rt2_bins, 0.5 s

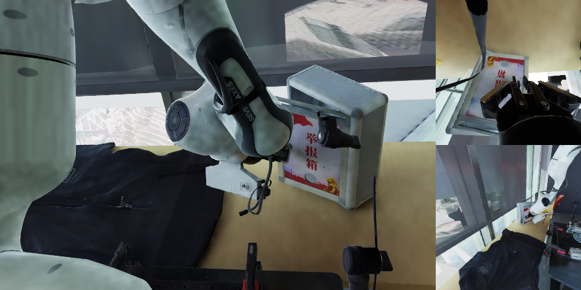R 614 -154 136, 58 -43 -69, 45 88 -17, 25. Camera -120 -228 739, 77 23 -60, 18 -97 -14

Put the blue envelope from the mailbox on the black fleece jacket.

0 129 128 128 128 128 128 184
